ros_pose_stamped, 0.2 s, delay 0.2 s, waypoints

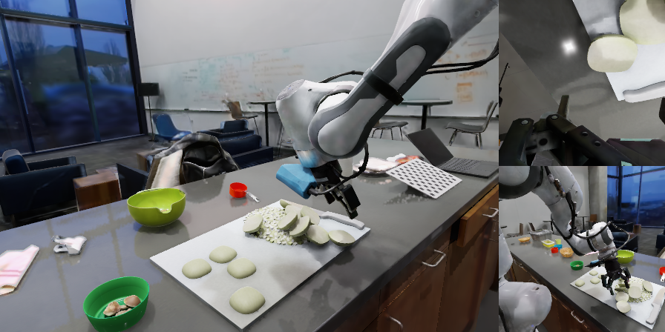R 425 -130 117, -12 -45 -89, 92 -37 6, 88. Camera 51 507 429, 73 -64 -26, -67 -74 -4
pose: {position: {x: 0.4251, y: -0.1301, z: 0.1170}, orientation: {x: 0.810, y: 0.537, z: -0.179, w: 0.157}}
gripper: {position: 0.0885}

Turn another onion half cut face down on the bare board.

pose: {position: {x: 0.4283, y: -0.1359, z: 0.1170}, orientation: {x: 0.814, y: 0.528, z: -0.171, w: 0.169}}
gripper: {position: 0.0886}
